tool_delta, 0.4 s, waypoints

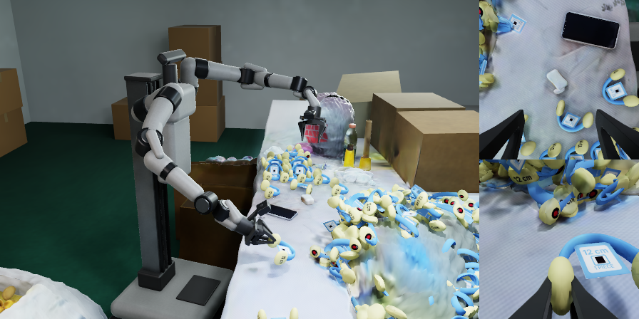R 109 731 1240, 86 50 7, 3 8 -100, 13. L 293 536 1714, -13 93 -34, -94 0 35, 63. Camera 820, 0 34 94, 100 0 0

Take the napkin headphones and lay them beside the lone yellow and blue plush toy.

R485631392469506502494 L500500500500500500501
